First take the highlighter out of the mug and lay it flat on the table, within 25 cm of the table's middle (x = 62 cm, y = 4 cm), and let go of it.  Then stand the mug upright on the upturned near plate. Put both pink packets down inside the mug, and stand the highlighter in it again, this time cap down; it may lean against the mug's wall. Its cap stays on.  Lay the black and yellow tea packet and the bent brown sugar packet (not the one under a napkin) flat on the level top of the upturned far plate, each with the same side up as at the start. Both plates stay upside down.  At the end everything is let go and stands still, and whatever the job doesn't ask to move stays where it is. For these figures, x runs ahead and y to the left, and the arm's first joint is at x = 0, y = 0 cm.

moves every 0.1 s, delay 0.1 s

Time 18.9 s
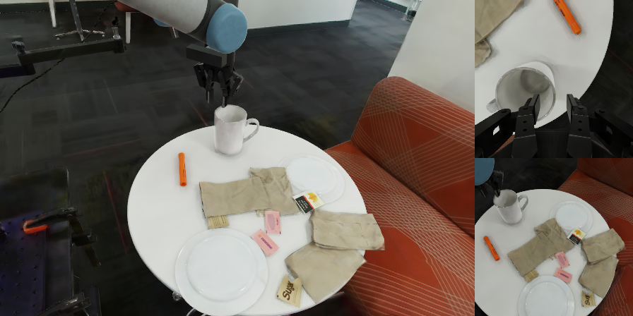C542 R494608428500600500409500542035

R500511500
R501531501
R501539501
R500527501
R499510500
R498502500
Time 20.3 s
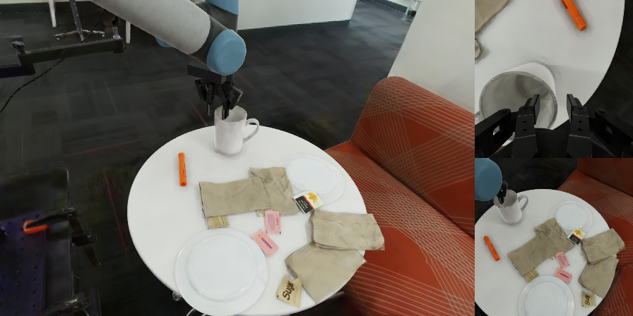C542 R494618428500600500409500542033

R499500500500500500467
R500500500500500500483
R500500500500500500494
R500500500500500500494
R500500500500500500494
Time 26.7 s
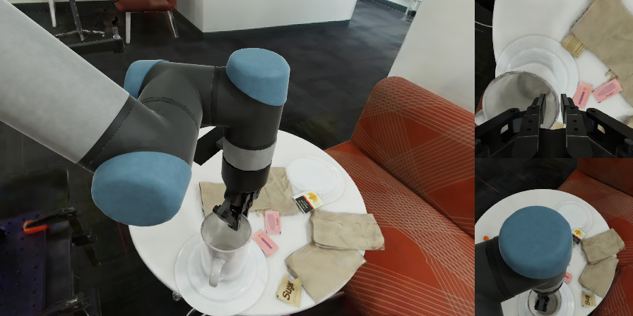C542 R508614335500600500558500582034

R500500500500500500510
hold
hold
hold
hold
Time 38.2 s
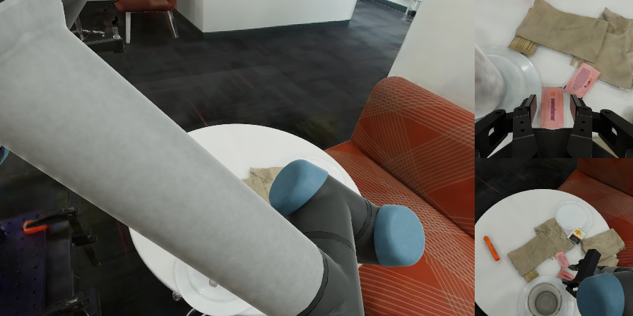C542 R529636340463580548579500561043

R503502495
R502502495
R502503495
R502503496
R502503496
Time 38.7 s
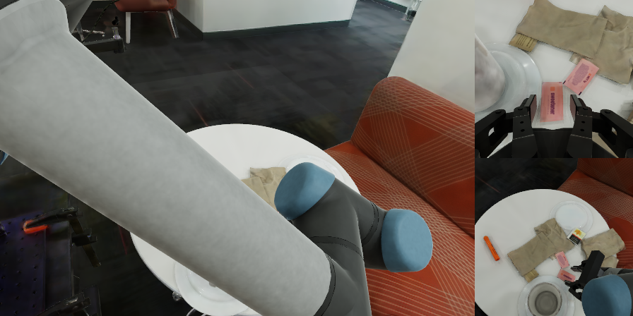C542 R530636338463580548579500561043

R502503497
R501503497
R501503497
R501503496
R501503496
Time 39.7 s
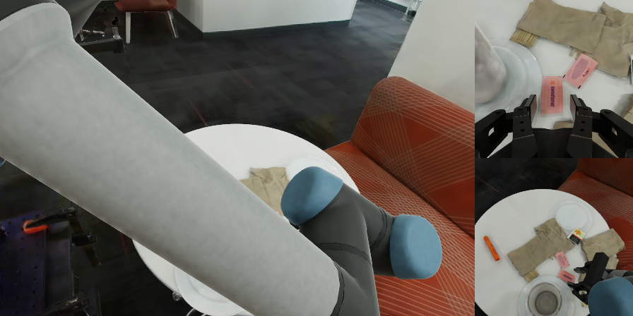C542 R532635336463580548579500561043

R501503497
R501503498
R500503499
R500503499
R499503499
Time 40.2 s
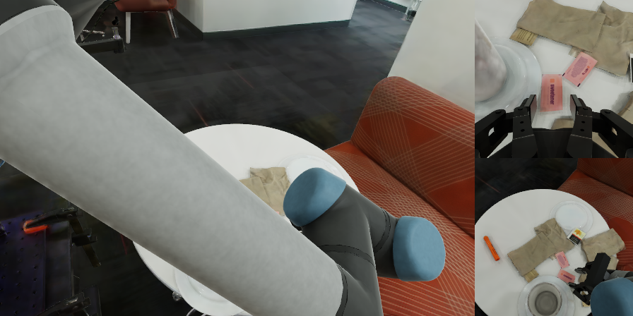C542 R532635336463580548579500561043

R499503499
R499502500
hold
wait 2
R496501505500500500467
R492501509500500500467
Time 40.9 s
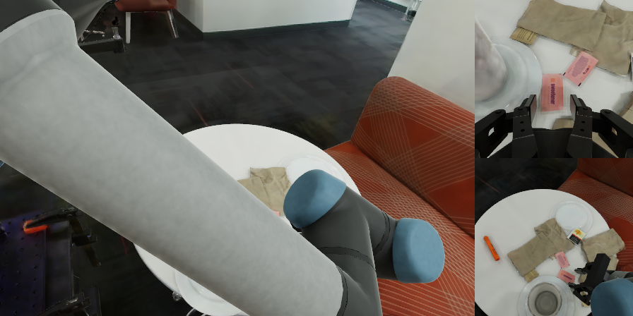C542 R532636336463580548579500561041

R490501513500500500469
R490499514500500499485
R490499515
R491498514
R493498513
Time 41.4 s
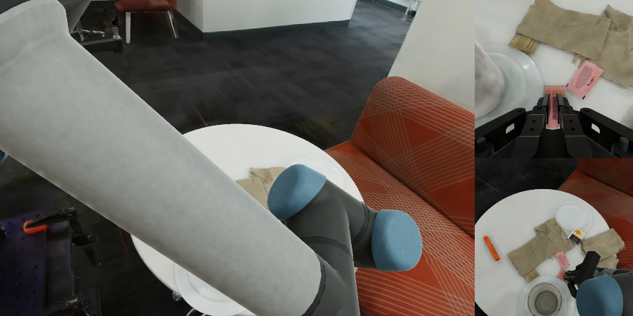C542 R527637341463580548579500561010

R494497512
R493497512
R494497511
R494497510
R495497510
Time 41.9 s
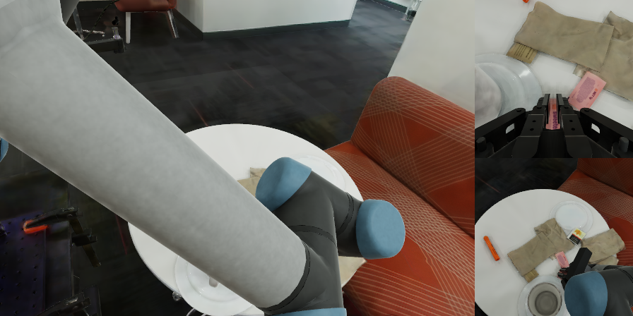C542 R524638345463580548579500561010

R495497509
R496497508
R497497507
R497496507
R497496507
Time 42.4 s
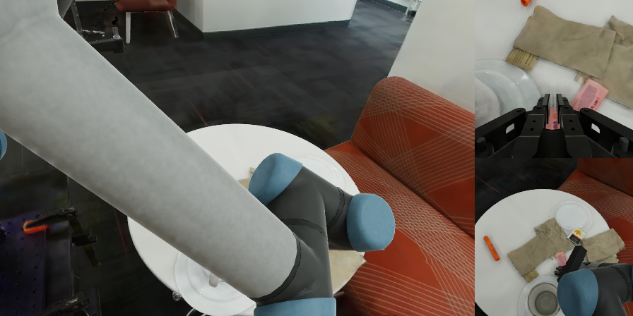C542 R522638347463580548579500561010

R498496506
R500498504
R501500503
R500501502
R500501502
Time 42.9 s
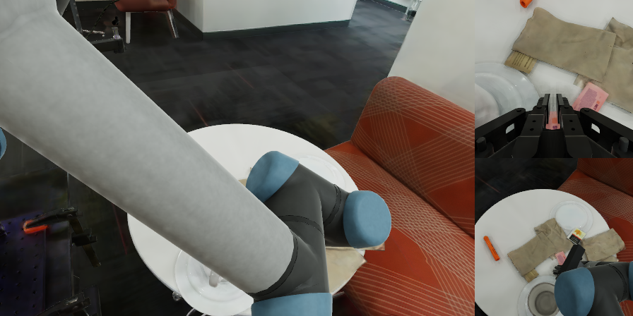C542 R522638348463580548579500561010

R500501502
R500502502
R500502502
R500502502
R500502502
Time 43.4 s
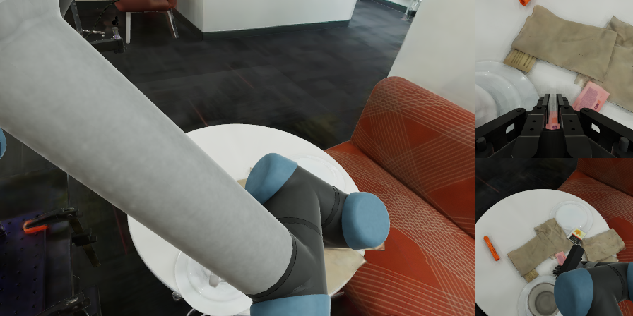C542 R521639348463580548579500561010

R500503502
R500503502
R500503502
R500503502
R500503502
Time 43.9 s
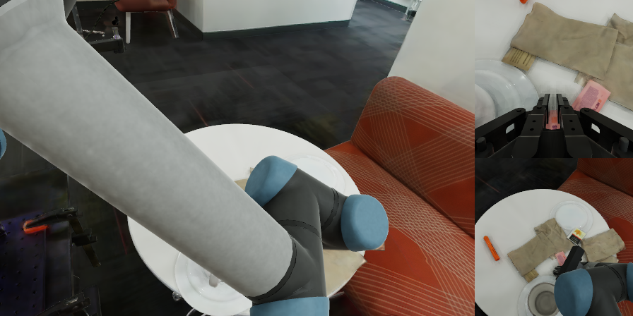C542 R522640348463580548579500561010

R499501502
R499500502
R499500502
R500499502
R500499502
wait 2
R502499498
R504499496
R505499494
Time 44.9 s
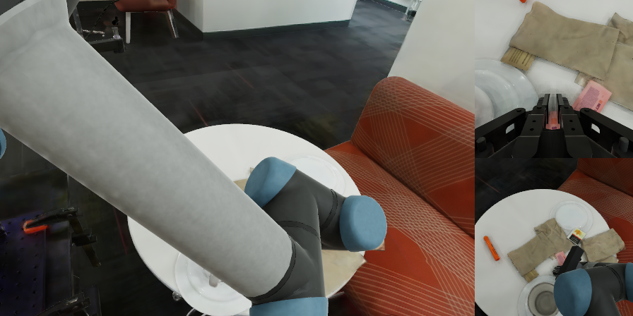C542 R522641348463580548579500561010

R505500494
R504501494
R504501494
R504501493
R503501494
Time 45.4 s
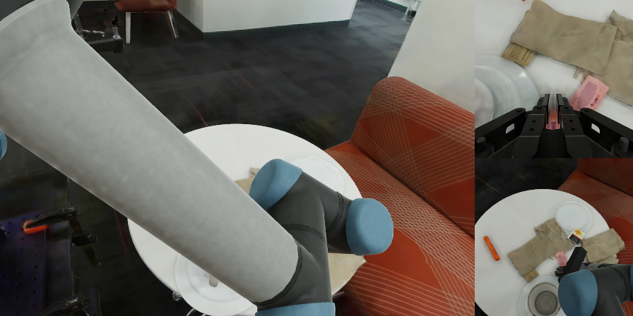C542 R523640347463580548579500561010

R502495497
R500489499
R500488499
R501493499
R501497499
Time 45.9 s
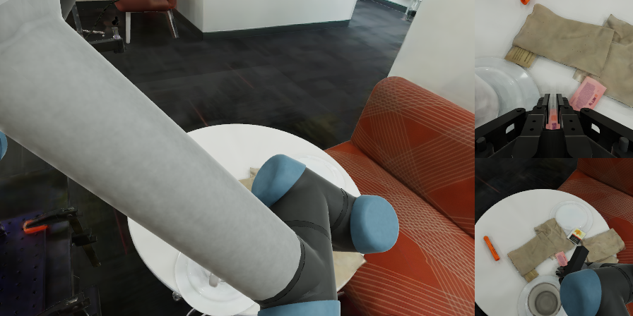C542 R523638346463580548579500561010

R501498499
R501498499
R501499499
R501499499
R501499499
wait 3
R504499495500501500533
R507499491500501500533
R509499488500501500531
R508500489500500501518
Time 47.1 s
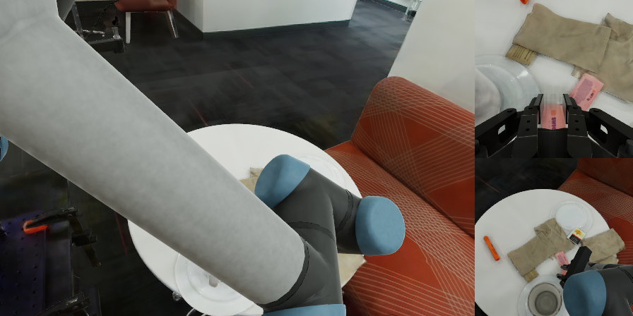C542 R525636344464580548580500560039

R506501490
R505502492
R504503494
R504503494
R503503494
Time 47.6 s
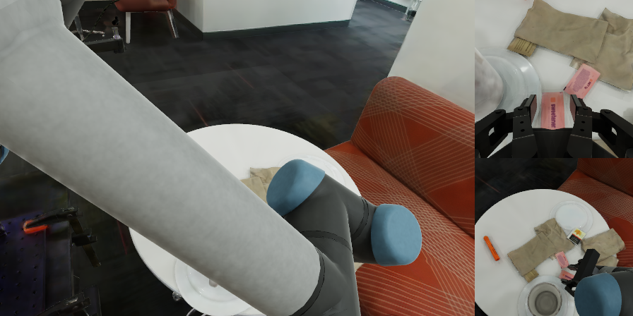C542 R528636341464580548580500560043

R503503494
R503503495
R503503495
R502503495
R502503496
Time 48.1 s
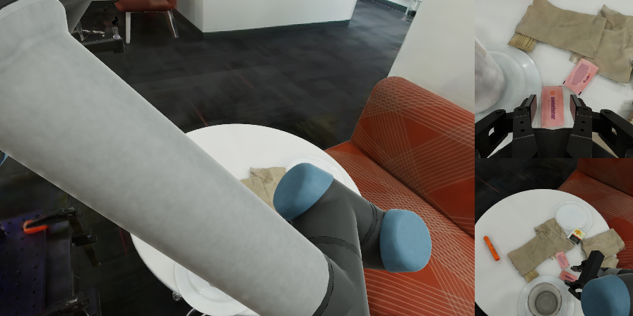C542 R530636338464580548580500560043

R501503496
R501503497
R501503497
R501503497
R501503497
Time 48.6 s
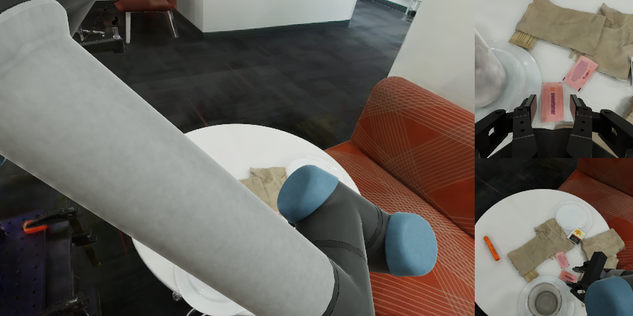C542 R531635337464580548580500560043

R501504497
R501504497
R501504497
R501503497
R501503498
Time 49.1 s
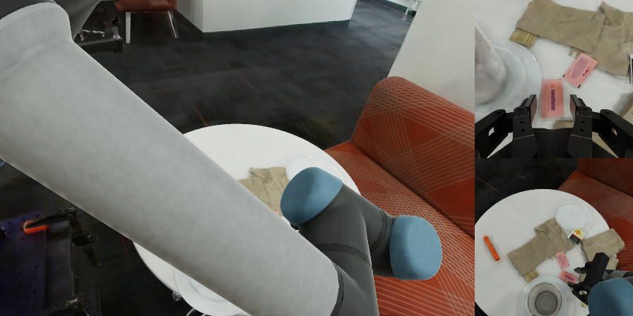C542 R532635336464580548580500560043

R500503497
R500503497
R501504497
R501504499
R500504499
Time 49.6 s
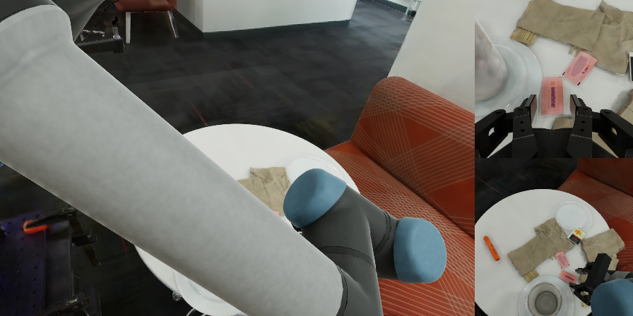C542 R533635335464580548580500560043

R499503500
R499503500
R499502500
hold
hold
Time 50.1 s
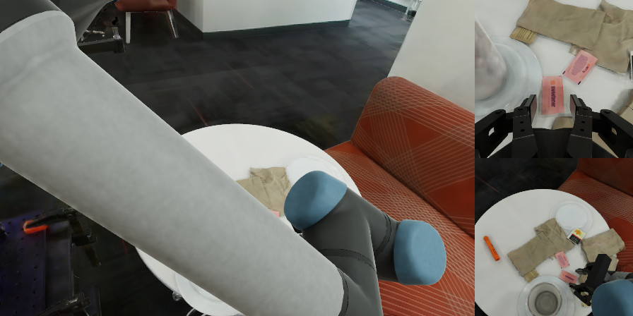C542 R532636335463580548580500560043

hold
R500503500
R500505500
R500506501500499500500
R500504501
R500504501
R500504501500499499500
R500504501
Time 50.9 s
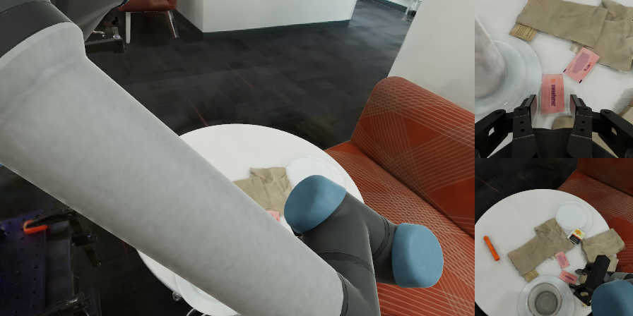C542 R532638335463580548579500561043

R500503501
R499503501
R499503501
R499503501
R499504502
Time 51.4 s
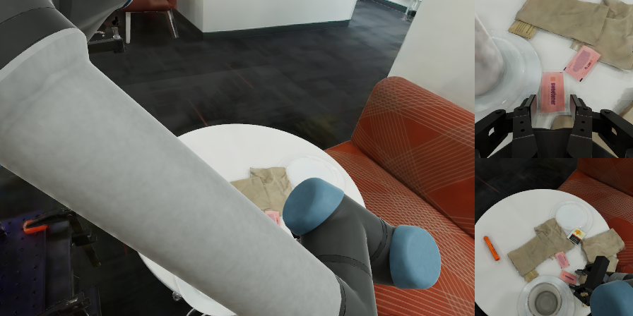C542 R533639335463580548579500561043

R499504501
R499504501
R499503501
R499504502
R499504501
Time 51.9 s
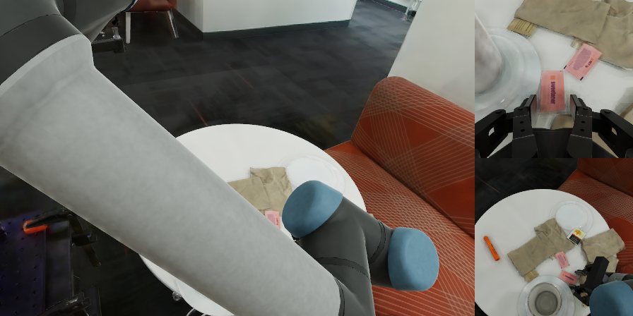C542 R533640335463580548579500562043

R499503501
R499501501
hold
hold
R499500501500500500477
R500500501500500500477
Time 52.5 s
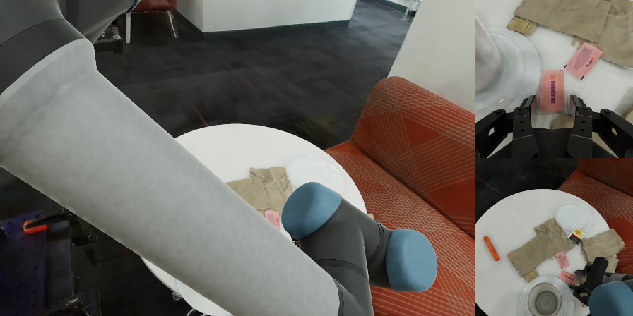C542 R532641335463580548579500562041

R500500501500500500479
R500499501500500500492
R500493501500500500491
R500487501500500500491
R500482500
